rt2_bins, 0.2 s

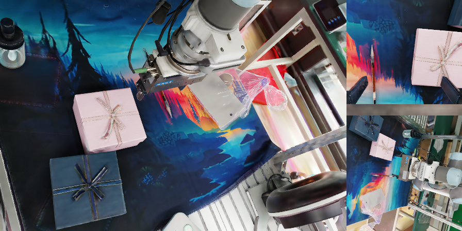R 561 -36 186, 0 -1 -100, 2 -100 1, 111. Camera 798 -377 761, -24 50 -83, 38 84 39

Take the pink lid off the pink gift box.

0 127 76 85 128 128 117 0
